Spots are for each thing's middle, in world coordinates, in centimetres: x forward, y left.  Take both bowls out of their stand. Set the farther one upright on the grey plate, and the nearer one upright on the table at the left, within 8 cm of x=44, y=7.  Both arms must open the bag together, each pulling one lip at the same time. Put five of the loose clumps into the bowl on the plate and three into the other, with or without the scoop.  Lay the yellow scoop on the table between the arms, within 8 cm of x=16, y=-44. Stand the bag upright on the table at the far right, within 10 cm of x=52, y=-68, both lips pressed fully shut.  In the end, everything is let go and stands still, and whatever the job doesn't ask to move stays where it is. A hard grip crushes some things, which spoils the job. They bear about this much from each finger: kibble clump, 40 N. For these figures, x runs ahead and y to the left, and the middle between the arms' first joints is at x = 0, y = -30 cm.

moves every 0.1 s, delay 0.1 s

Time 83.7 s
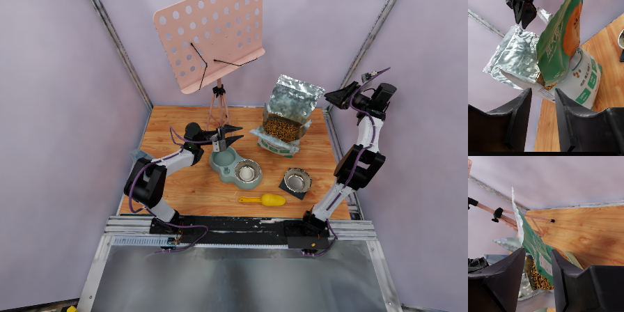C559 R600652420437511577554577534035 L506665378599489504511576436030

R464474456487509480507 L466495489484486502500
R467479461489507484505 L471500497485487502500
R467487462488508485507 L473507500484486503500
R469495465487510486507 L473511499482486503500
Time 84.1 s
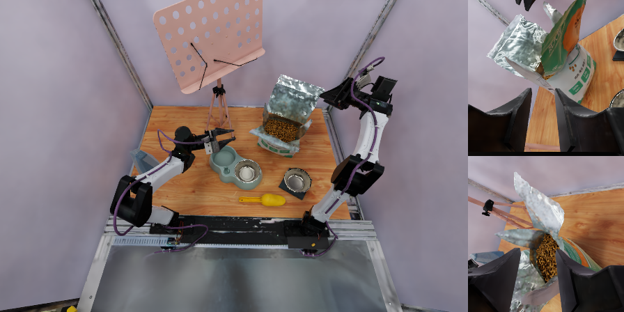C559 R591644411445527579568569523045 L497662374598491515517569429030

R471500468487510487505 L474510497483487503500
R466497468487511485507 L472506495484486502500
R465493468488512484507 L472506495484486502500
R470493472491511485505 L475509495484487503500
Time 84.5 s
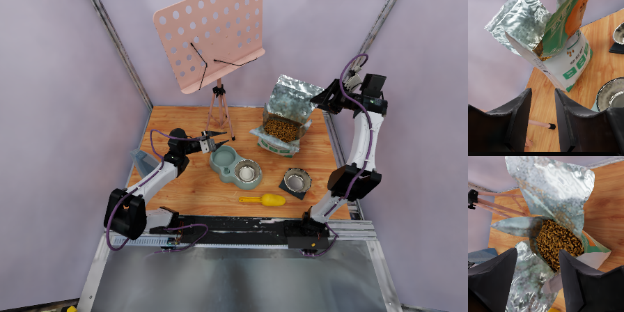C559 R581646404455545577577563508054 L490664373596497529525558423030

R470498473490512485508 L474510495483486503500
R472505475488515485508 L474511494482485503500
R478506480490514487506 L477509495484487503500
R477511483490514487508 L476508494484487503500
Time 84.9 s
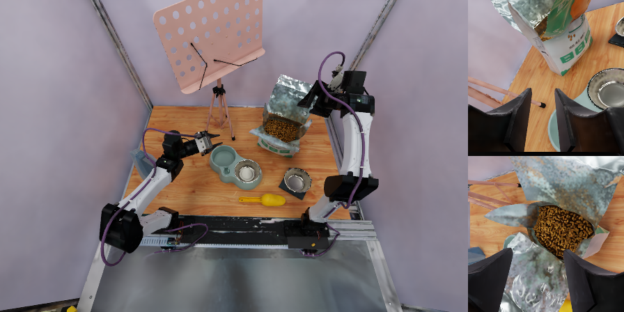C559 R568647398468560573587550497064 L483667372591505542535547419030

R482517485490516486507 L476508494483486503500
R487514488492516487505 L479504495485488502500
R485520490492515487500 L480498494487487502500
R488528494491516487500 L480492495488487501500
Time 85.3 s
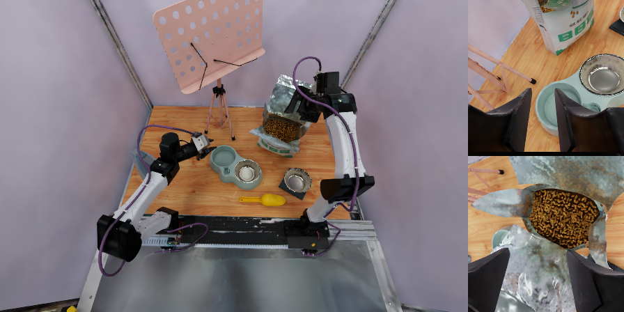C559 R559653394482571568592537486072 L476673370584517551544534417030

R492531497491516487500 L481489495489488501500
R492542499489516487500 L480489494489487501500
R496549499488516486500 L480490494489487501500
R499550498488516486500 L481491493489488501500
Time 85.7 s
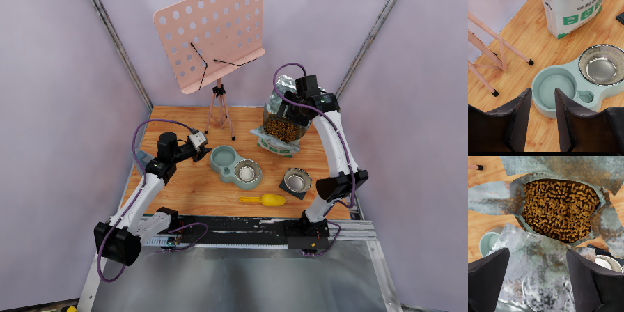C559 R553661393497577563594524475072 L471675369576527558554523419030

R503551501488515486500 L480490494489488501500
R507549504489515486500 L481490494490488501500
R510546506490514487500 L483489494491489501500
R510539504492512489500 L486489494494491500500
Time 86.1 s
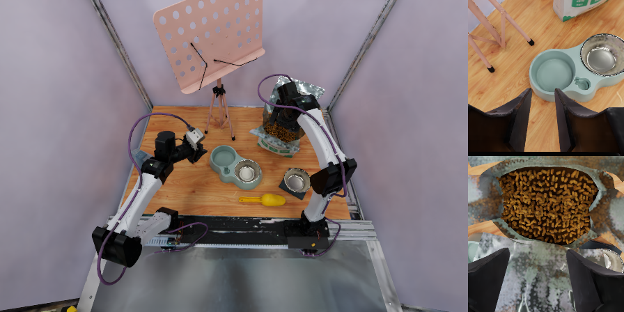C559 R552675395513584553592509463072 L465677368568538563563514424030

R508525499495509492500 L484489494492489501500
R507513496498506495500 L482489494492489501500
R505505495499504496500 L482487494492489501500
R505504495499503497500 L487487496495492500500
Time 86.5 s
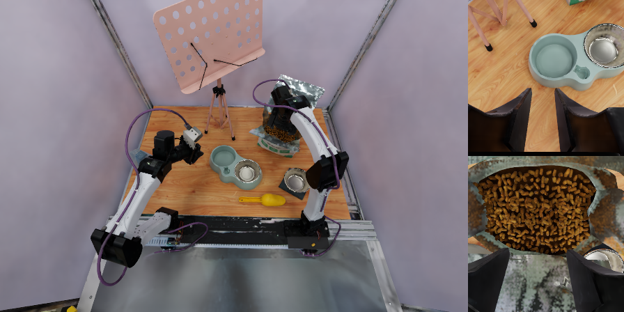C559 R553682396521585548590502457072 L460678366560547565571507430030

R504504494499503497500 L489490496495493500500
R503504495499503497500 L491490497496494500500
R503504495499502497500 L491488498496494500500
R502502496 L491487499497494499500
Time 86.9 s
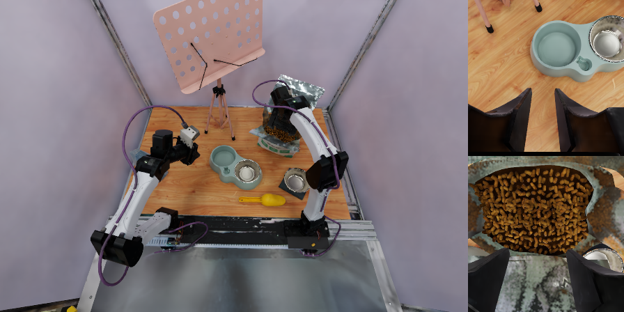C559 R553682396523585547590500456072 L457680364553554565576503435030

R502501497 L491487499497494499500
R502499498 L491488499498494499500
R501498499 L495486500499496499500
R500497500 L498485501
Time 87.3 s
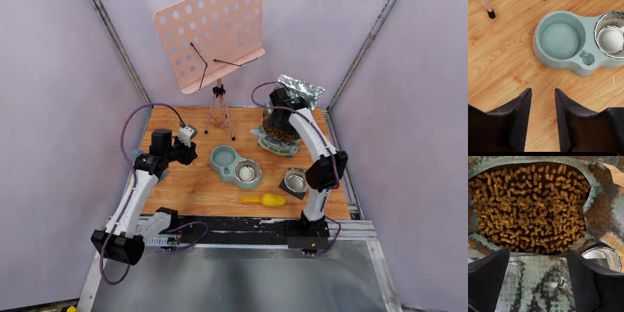C559 R554684395525585546589498455072 L454681363549559564580499440030

R500496500 L500483502503500499500
R500496500 L501483502504500498500
R500496500 L501482503505501498500
R500496500 L502482503505501498500
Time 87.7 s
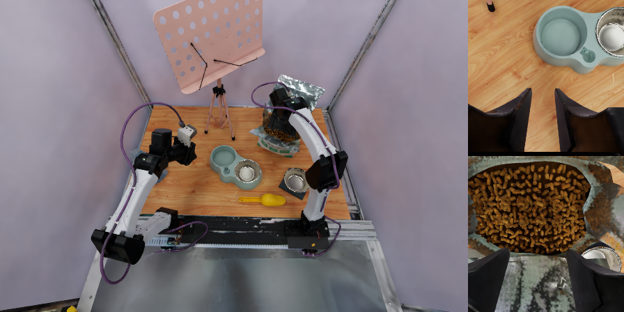C559 R554684395525585546589498455072 L453681363547561564581498442030

R500496500 L502484503505501498500
R500496500 L502489501504501499500
R500496500 L502495500
R500496500 L502496499
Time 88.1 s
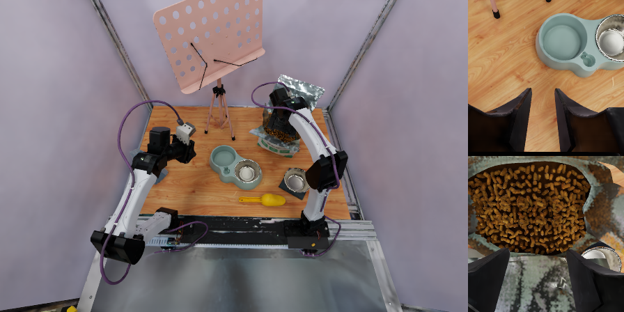C559 R554684395525585546589498455072 L453678364547559566581499442030

R500497500 L502497500
R500497500 L502498500
L502499501
hold
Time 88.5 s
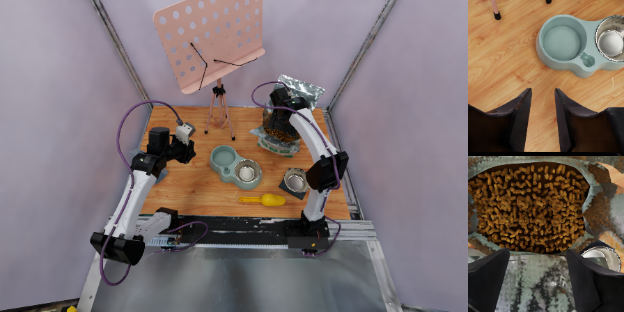C559 R554683395525585546589498455072 L453677364547558566581500442030

hold
hold
hold
hold
